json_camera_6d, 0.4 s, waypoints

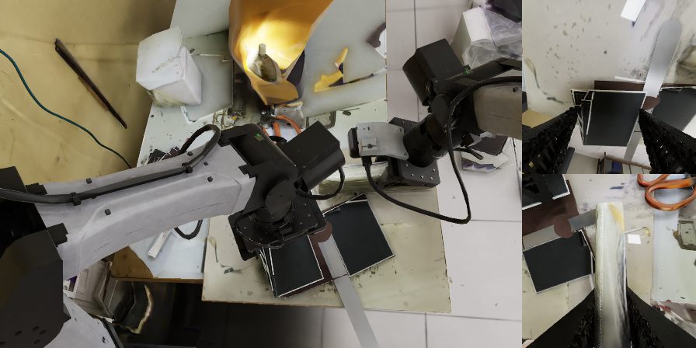R 197 2 694, -33 42 84, 0 -89 45, 34. L 32 97 663, 14 44 89, 93 -36 3, 81. Camera 690, -15 -43 -89
{"right": {"position": [0.197, 0.002, 0.694], "rotation": [-0.942, -0.153, -0.298, 0.003, -0.893, 0.451], "gripper": 0.034}, "left": {"position": [0.032, 0.097, 0.663], "rotation": [-0.332, -0.825, 0.458, 0.933, -0.360, 0.028], "gripper": 0.081}}

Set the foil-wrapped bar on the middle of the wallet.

{"right": {"position": [0.199, 0.001, 0.691], "rotation": [-0.946, -0.157, -0.283, 0.012, -0.891, 0.453], "gripper": 0.000}, "left": {"position": [0.033, 0.094, 0.662], "rotation": [-0.332, -0.830, 0.447, 0.932, -0.363, 0.019], "gripper": 0.071}}
